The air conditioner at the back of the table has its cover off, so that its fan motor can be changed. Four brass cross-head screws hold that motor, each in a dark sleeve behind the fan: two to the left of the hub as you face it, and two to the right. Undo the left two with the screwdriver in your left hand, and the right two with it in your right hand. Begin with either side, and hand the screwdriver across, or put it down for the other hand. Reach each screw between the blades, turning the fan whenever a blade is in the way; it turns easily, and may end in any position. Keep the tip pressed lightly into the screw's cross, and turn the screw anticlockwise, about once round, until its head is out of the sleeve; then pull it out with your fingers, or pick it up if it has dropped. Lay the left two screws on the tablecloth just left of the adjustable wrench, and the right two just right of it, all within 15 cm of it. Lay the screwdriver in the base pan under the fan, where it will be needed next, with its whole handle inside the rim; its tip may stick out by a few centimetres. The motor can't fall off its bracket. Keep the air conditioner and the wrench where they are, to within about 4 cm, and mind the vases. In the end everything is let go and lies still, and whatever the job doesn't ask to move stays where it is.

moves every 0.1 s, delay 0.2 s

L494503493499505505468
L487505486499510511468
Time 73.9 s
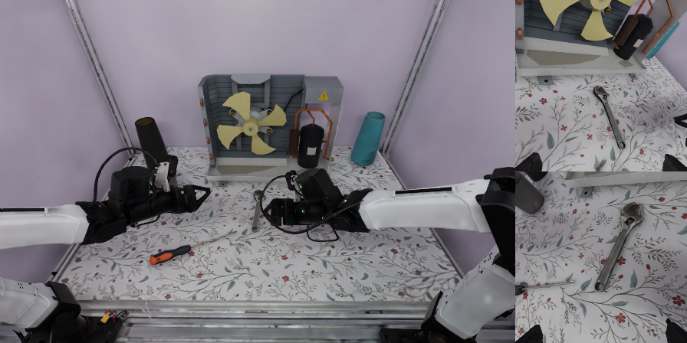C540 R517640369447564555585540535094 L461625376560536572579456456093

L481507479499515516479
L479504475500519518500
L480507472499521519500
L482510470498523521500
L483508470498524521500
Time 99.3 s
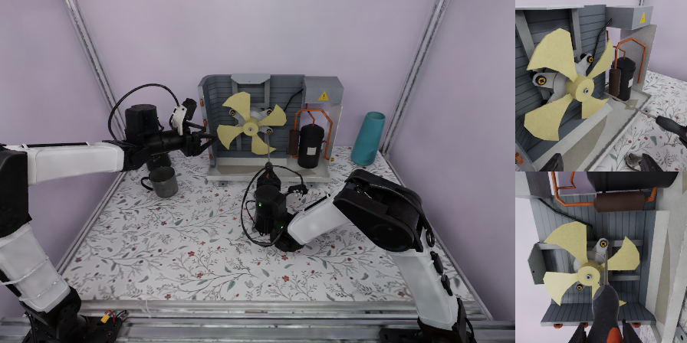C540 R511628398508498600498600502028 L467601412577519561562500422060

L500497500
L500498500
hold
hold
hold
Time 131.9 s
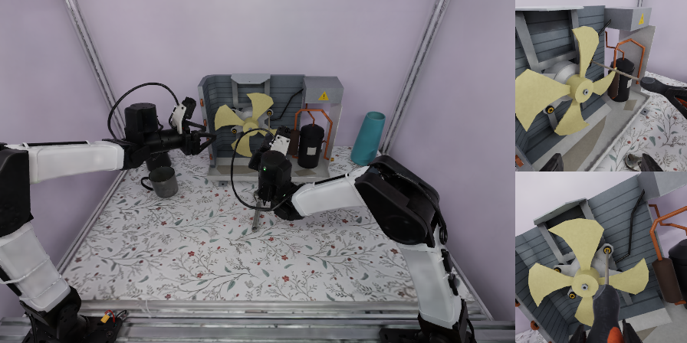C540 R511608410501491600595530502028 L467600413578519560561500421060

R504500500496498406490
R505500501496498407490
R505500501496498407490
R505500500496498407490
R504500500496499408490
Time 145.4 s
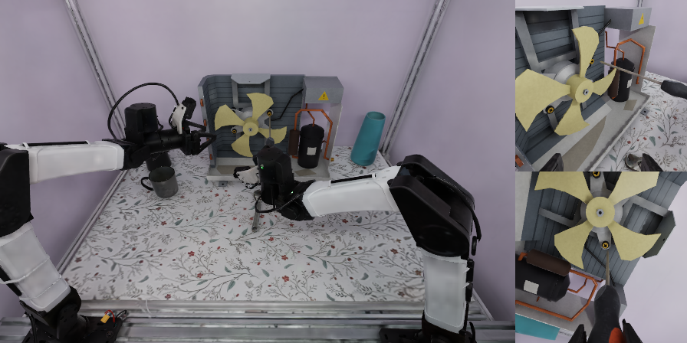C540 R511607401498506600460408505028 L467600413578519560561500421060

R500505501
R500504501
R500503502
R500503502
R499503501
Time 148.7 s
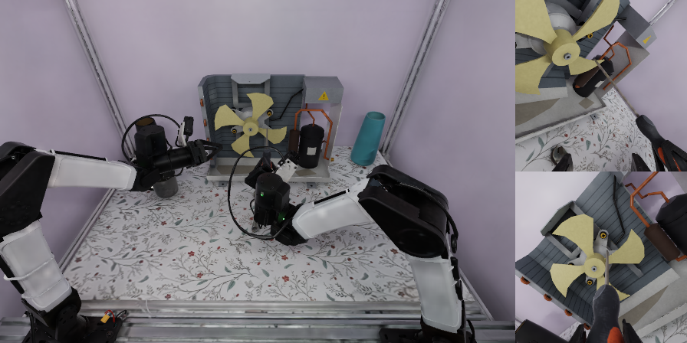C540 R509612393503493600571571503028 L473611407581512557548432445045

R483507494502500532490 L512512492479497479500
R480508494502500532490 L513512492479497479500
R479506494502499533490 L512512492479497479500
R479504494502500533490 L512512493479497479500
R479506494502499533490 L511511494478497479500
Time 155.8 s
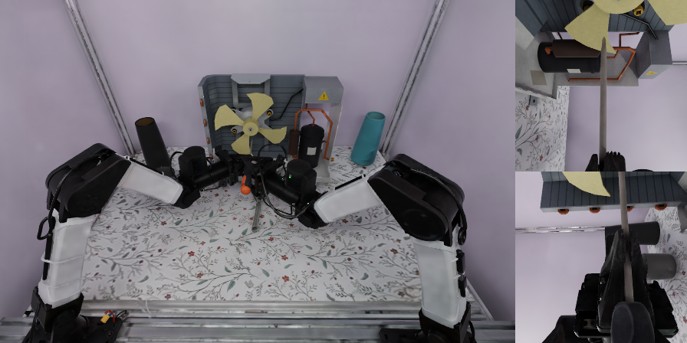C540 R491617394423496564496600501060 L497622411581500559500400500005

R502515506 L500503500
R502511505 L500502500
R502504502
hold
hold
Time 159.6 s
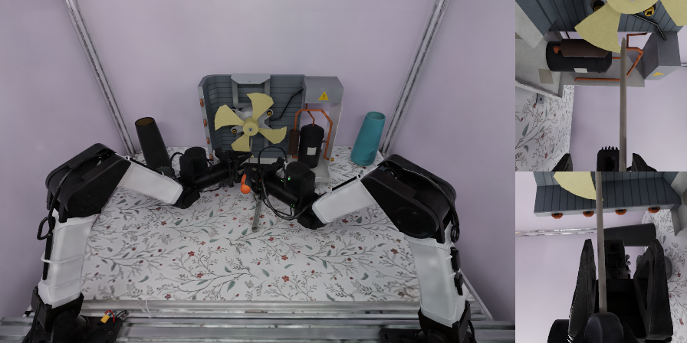C540 R492620396424497565496600500024 L497624411581503559502400502051

R500504500 L501493500
R500505500 L500494500
R500505500 L500494500
R500504500 L500495500
R500504500 L500497500
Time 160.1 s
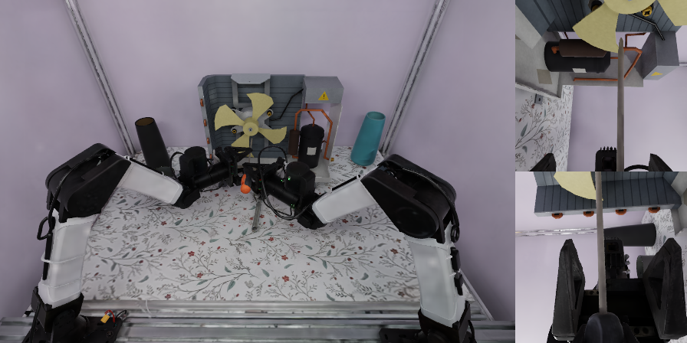C540 R492620396424497565496600500024 L497623411581502559501400502072

R500503500 L488500491500499500500
L477502481500498501500
L476504479
L477499471500494501500
L480491468502490500500
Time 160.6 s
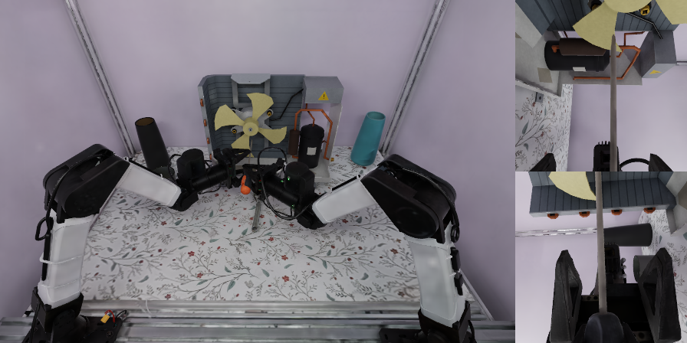C540 R492621396424499565497600499024 L495625408581503559502400502072

L483494470502490500500
L491494464502486500500
L498495462502482500500
L496500467500482500500
L495499465500480500500
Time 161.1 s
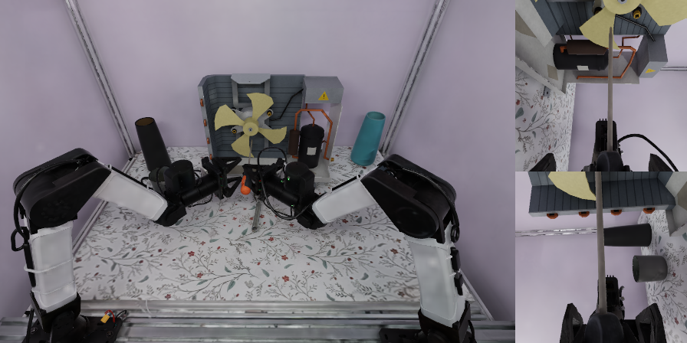C540 R492622396424499565498600499024 L489623397574502567502400501072

L490498468500476500500
L487501475500478500500
L490501476500476500500
L490503481499474500500
L490505491499470501500
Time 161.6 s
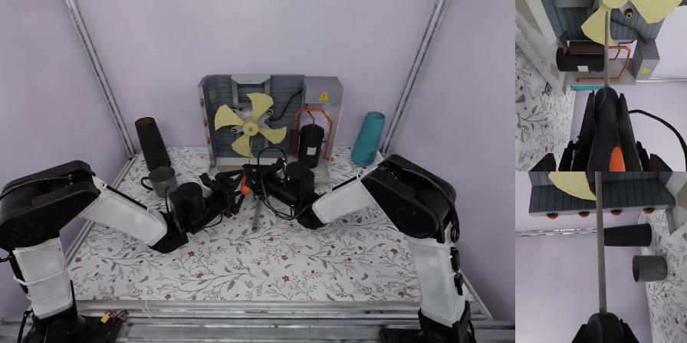C540 R492622396424499565498600499024 L493622382561501580501400500072

L493505498499469502500
L496507509498468502500
L495516514497467505500
L495522514495469507500
L495524513495471508500
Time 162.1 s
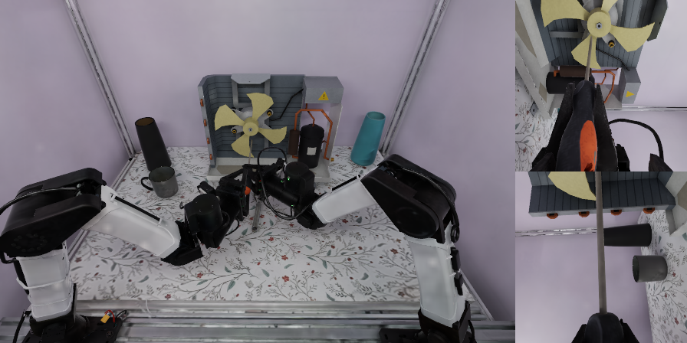C540 R492622396424499565498600499024 L494617379533495594495400497072

L494523508495478509500
L494522507496486509500
L497522505496494509500
L499521506496497509500
L501521508496499509500
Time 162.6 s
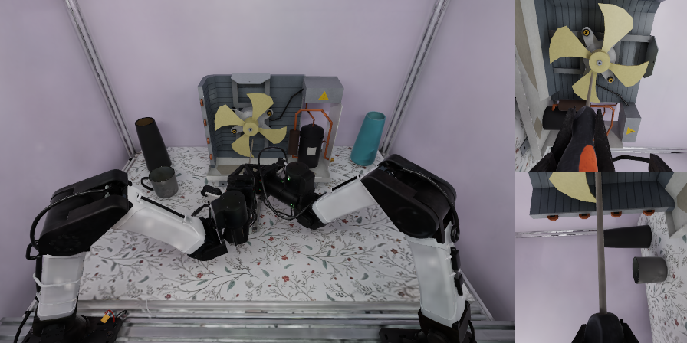C540 R492622396424499565498600499024 L494617384506496600494400497072

L502521510496499509500
L502521509496500509500
L502521509496500509500
L502521506496501509500
L502520504496502509500
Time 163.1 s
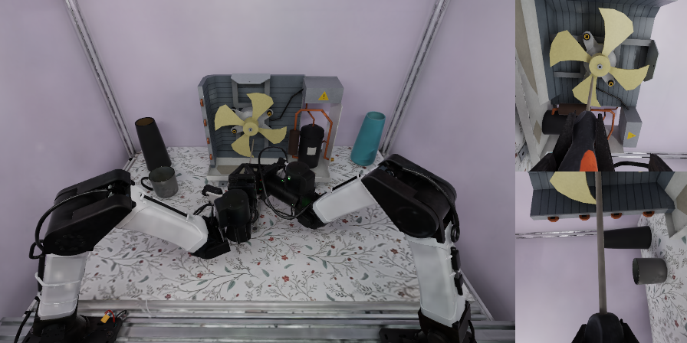C540 R492622397425499566498600499024 L494617386503496600495400497072

L503520503496502508500
L503520503496502508500
L503519503497502508500
L502515502497502506500
L501508501498501503500
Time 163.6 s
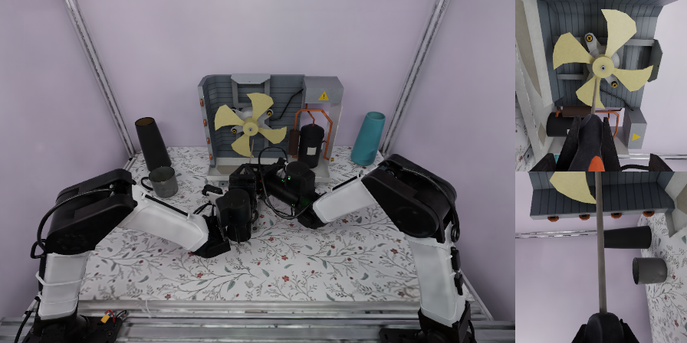C540 R492622396424499565498600499024 L494620386503498600498400498072

L499502500
L498499500
L498499500
R501498501 L498499500
L498499499
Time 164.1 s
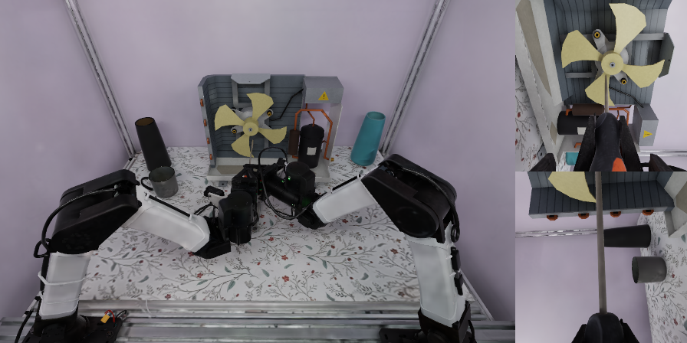C540 R492622396424499565498600499024 L495623387505501600502400500072

L498498499
L498498499
L499498499
L499499499
L499499499
L498497500501499500460
L497496500501499500460
R499497500 L499497499500500501460
R499497499 L500498499500501501466
R499496499 L500499499500501501471
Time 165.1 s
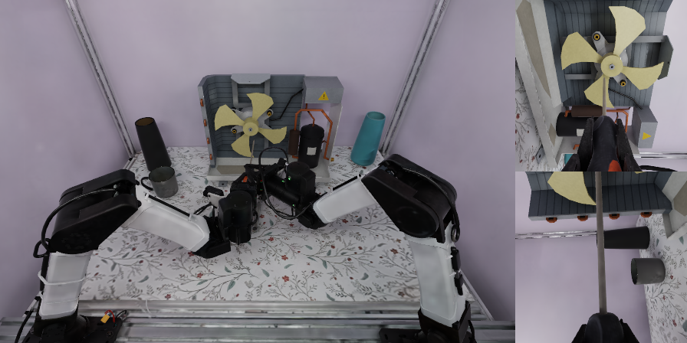C540 R493622397425500566498600498024 L494623387504500600501400500031

R499496499 L500499499500501501472
R499496499 L500499499500500501472
R499496499
R499497499
R499497499
R499497500
R499497499
R499497500
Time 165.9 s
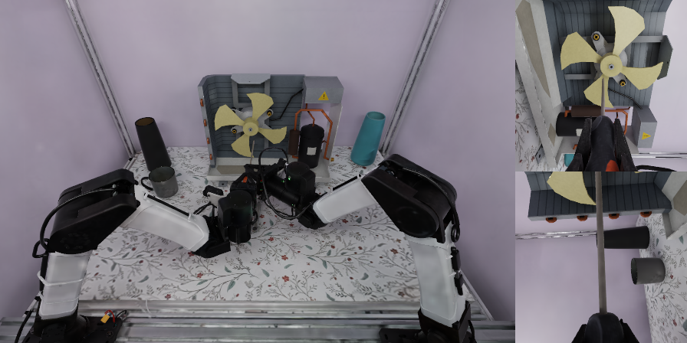C540 R493622397425500566498600498024 L494622387504500600502400500029

R499498500
R499498500
R499498500
R499498500
hold
R499498500
R499498500
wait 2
R499498500501500500537
R499498500501500500537
R499499500501500500534
R500507501498500498500 L500496501
R500510502497501497500 L501495501501500497490
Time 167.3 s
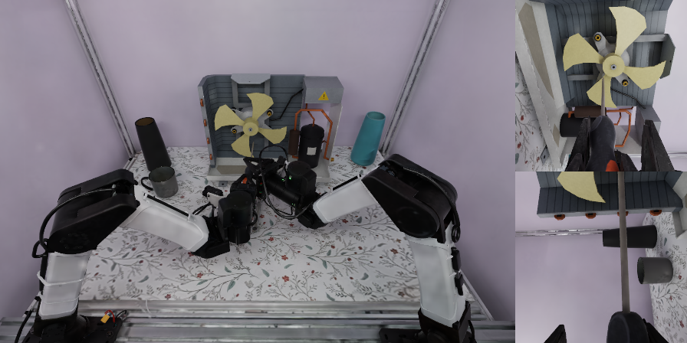C540 R492619396424496565496600501059 L494623387504501600505400501029

R501510502497501498500 L501495501501500497490
R501510502497501498500 L501495500501501497490
R501509502497501498500 L501495500501500497490
R501509501497501498500 L501495500
R512510492497501498500 L501496500
R523510482497501498500 L501496500
R528510478497501498500 L501496500
R535507475499500498500 L501497500
R538502476501500498500 L500497501
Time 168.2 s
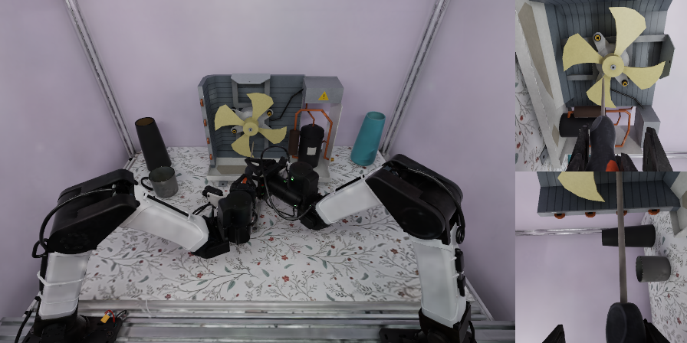C540 R495620393424498565497600500060 L494623387504501600504400501029

R537504478 L500498501
R532502489507500492500
R523500498513499487500
R517501505517499482500 L501499500503499523490
R516505508517498478500 L501498500505498546490
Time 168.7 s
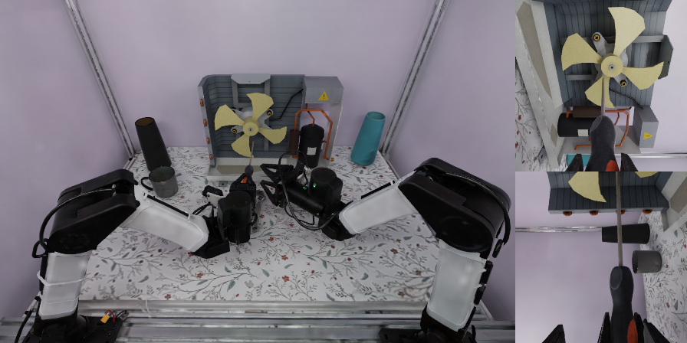C540 R505617386424498565500600503060 L494623387504501600503400500029

R514506511517498476500 L501499500508498568490
R513504514517498475500 L501502501508497580490
R511499516518498475500 L500507501509496587490
R510498515519498475500 L500512501509495592490
R510500515519498475500 L500515501509494596490
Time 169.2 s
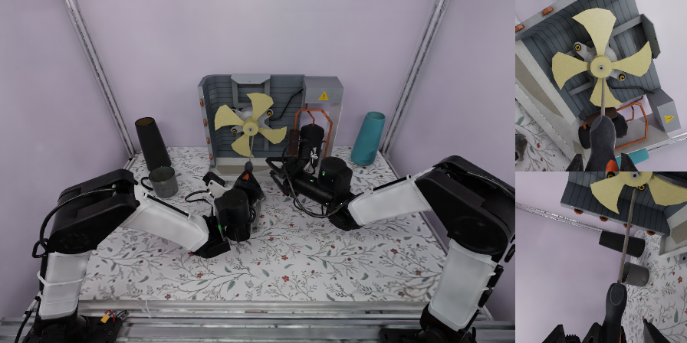C540 R510613390423499563520594526060 L494619387504496600551414494029

R511502515518498475500 L501515500509494600490
R511503516517498475500 L501516500509495603490
R512502516517498475500 L501517500509495607490
R512500515518498475500 L502519500509495610490
R512500515518498475500 L502520501510496612490
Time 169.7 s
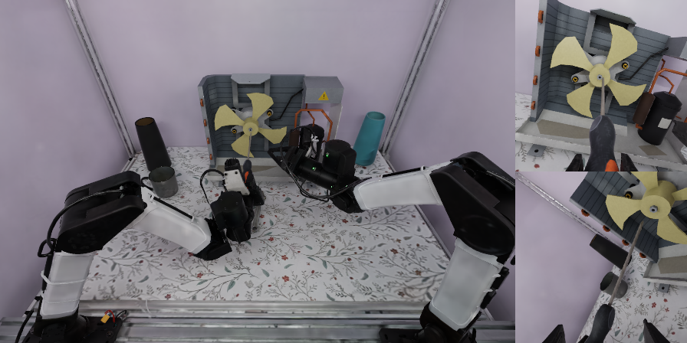C540 R513608396422503562542577549060 L494617387504491599599485494029

R512501515518498475500 L502520501510496613490
R512501516517498475500 L501519502510496614490
R512501516517498476500 L488522505507496595490
R512501516517498476500 L475524508505496576490
R512503515517498476500 L462526510502496558490
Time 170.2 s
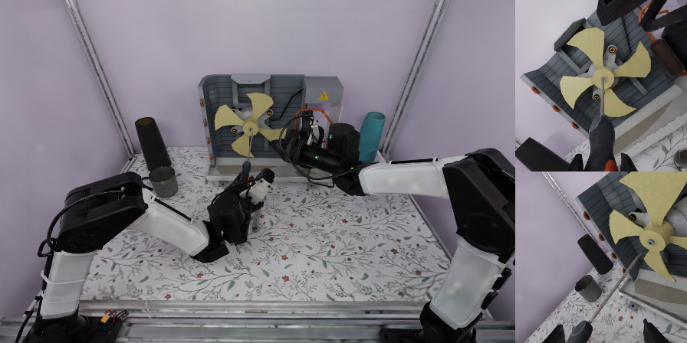C540 R517602402422507562557549566060 L494619386510490599566575501029

R512505515515498477500 L457518511501496539490
R510509512511499481500 L466508508501498524490
R510510513511499481500 L473503509502499518490
R510511514510499481500 L479502509502500516490
R509512513508499484500 L484502508501500513490
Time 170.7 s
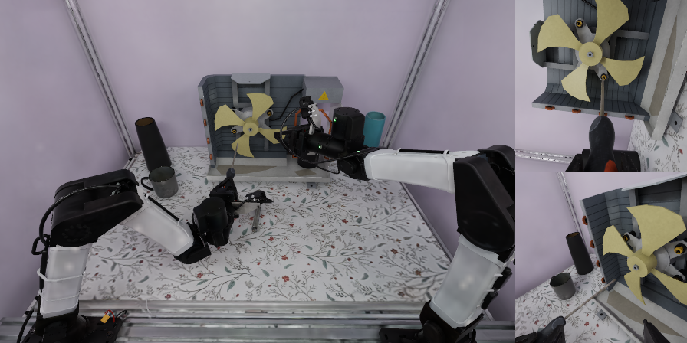C540 R520596407423510563564519575060 L481629390508497600509600502029

R507515511504500488500 L488501511501500513490
R505522508499500492500 L494497511501501511490
R503525506496500494500 L497497512501502511490
R503523506495500496500 L498497510501502509490
R503522506495500497500 L500497510501502507490
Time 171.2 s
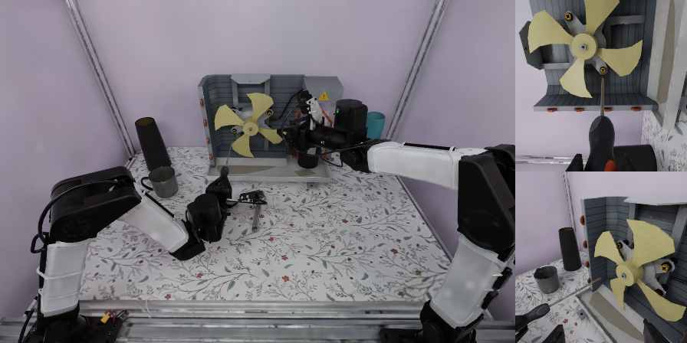C540 R521593409424512564564500576060 L476630394507498600494600503029

R503521506495500498500 L501497510501502504490
R502519506495500498500 L502497509500502503490
R501517505496500499500 L501499509
R500511502497500499500 L501501509
R500503500 L501502508
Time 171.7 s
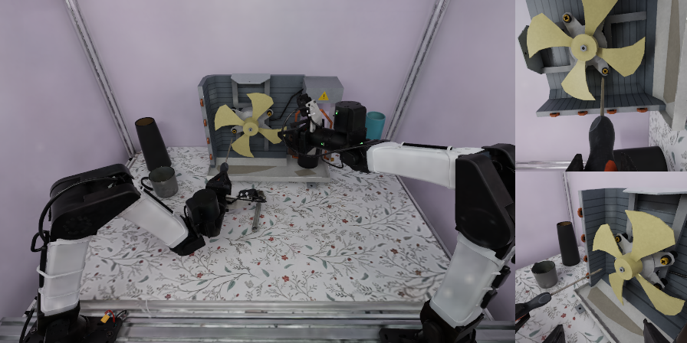C540 R522597411424515564564501576060 L476629397508497600489599504029

L501501507
R500498499 L501503506
R500498499 L500504504
R500498500 L500504503
R500498499 L500504503
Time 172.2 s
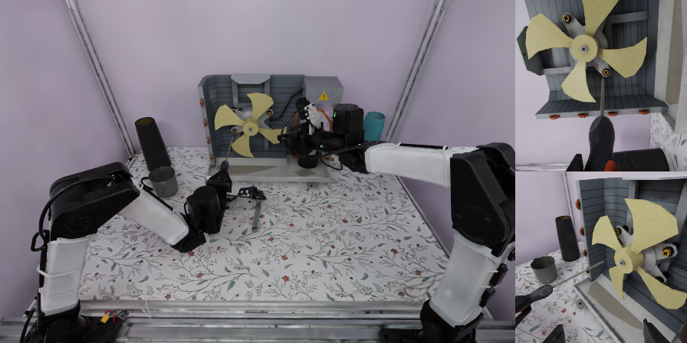C540 R522599411424517563564502577060 L476628398508497600489599504029

R500498499 L500504503
R500498500 L500504503
L500504502
L501503501
R500498500 L501503500
L500503500
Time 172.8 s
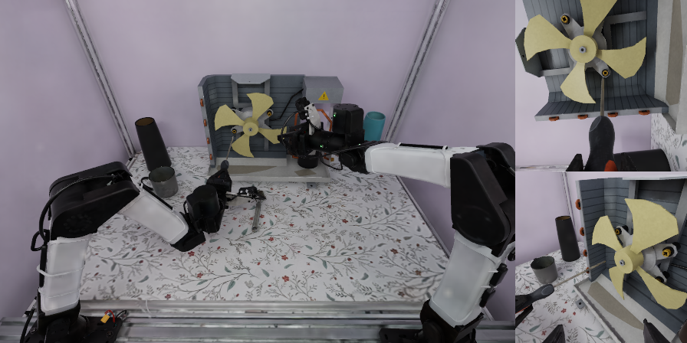C540 R522599411424517563564502577060 L476628399509498600488599503029

L500503500
L500503500
L500503500
L500503500
L500502500
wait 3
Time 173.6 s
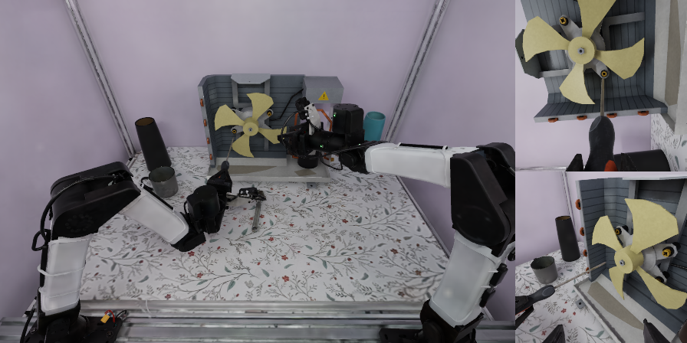C540 R522599411424517563564502577060 L476629399509498600487599503029

L499500503
L499501506
L498501510
L498502513
L498502514
L499501514
L501501509
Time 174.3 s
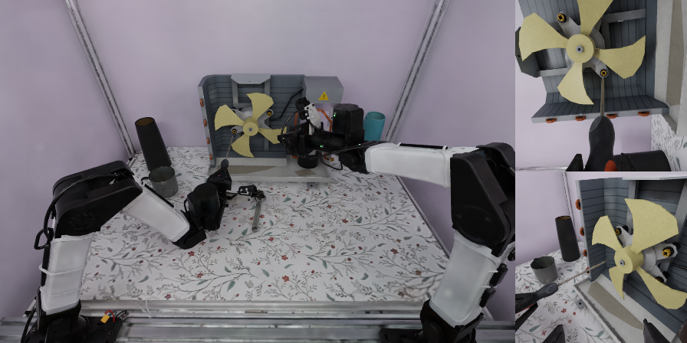C540 R522599411424517563564502577060 L475629402508498600487599503029

L502501508
L502501508
L502501507
L500500508
L500500507
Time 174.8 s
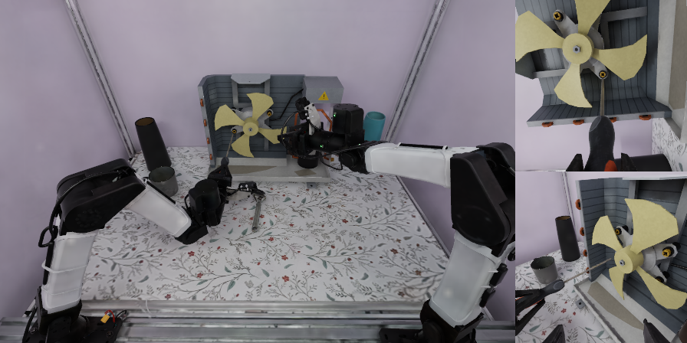C540 R522599411424517563564502577060 L475630406509498600487599503029

L501500507
L501501506
L501501505
L501501504
L501500503
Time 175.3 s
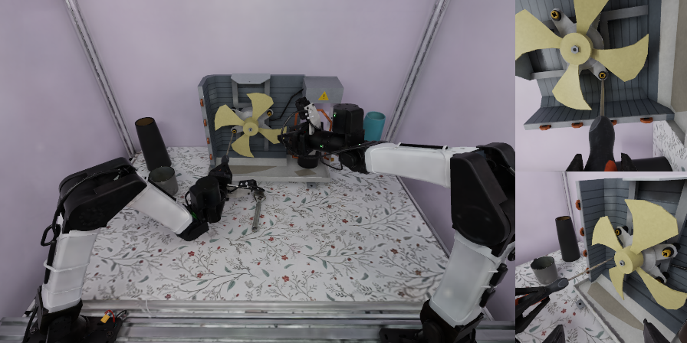C540 R522599411424517563564502577060 L475630408509498600487599503029

hold
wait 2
L502500500501501499490
L503500500501502499490
L500500502
L497498503
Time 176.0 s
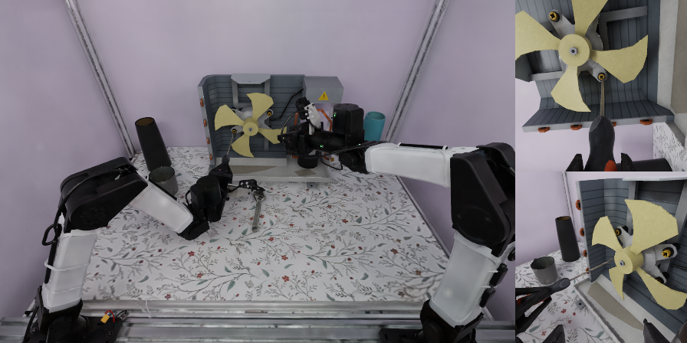C540 R522599411424517563564502577060 L475630409509499600487599503029

L494496505501499499490
L493495504
L495496503
L496496504501500499490
L496496504
